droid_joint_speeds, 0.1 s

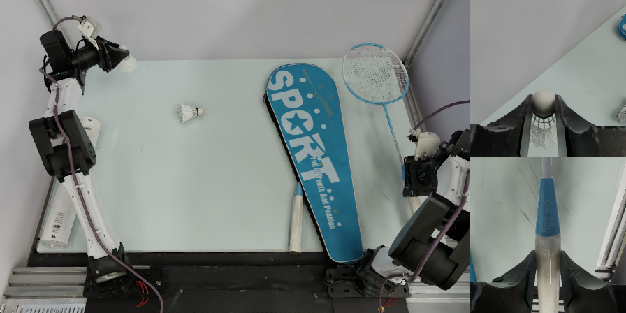R joints -37 78 51 -45 -14 -38, 220 -442 78, 39 2 -92, 6 -100 1, 26. L joints 18 139 118 9 62 13, 633 358 201, 71 -70 -9, -70 -71 -5, 23. Camera -183 3 947, 51 2 -86, 0 -100 -2

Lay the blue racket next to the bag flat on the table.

[0.00, 0.01, -0.02, 0.03, -0.01, 0.00, 0.89, 0.00, 0.00, 0.00, 0.00, 0.00, 0.00, 0.86]
